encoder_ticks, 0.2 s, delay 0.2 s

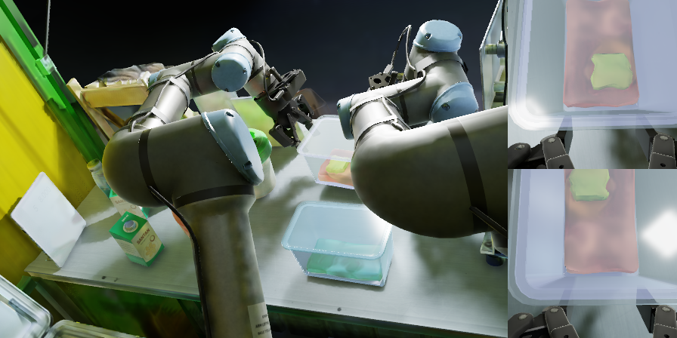R joints -67 -134 -69 -55 111 -59, 757 76 107, 4 39 -92, 99 -12 -1, 61. L joints -67 -141 -50 -93 68 122, 782 290 114, -5 -43 -90, -99 12 0, 60. Camera -100 -229 866, 62 50 -60, 39 -86 -32
1290,523,1267,1420,3306,1382,61,1291,449,1475,991,2819,3435,60

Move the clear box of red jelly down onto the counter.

1292,519,1263,1431,3308,1382,60,1289,445,1469,998,2817,3436,60
